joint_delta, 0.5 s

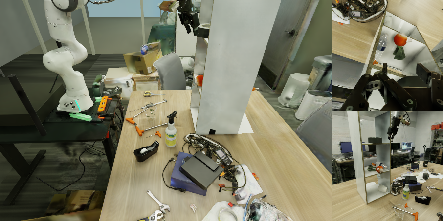R joints -25 11 22 -82 4 113 -32, 700 -42 652, 37 9 -93, -42 90 -8, 58. Camera 579 -1000 872, -1 80 -59, 100 1 0

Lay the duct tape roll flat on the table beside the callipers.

R565450515499431615832501
